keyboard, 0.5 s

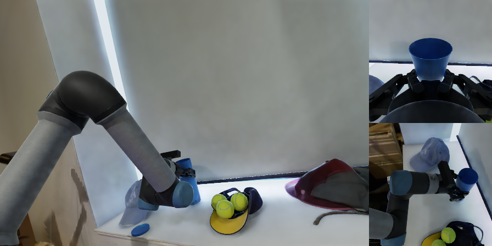R -52 234 917, 39 49 78, 89 1 -45, 68. Camera 364, 0 -2 100, 97 26 0

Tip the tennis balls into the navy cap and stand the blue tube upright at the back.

> a8 r14 s16 z17
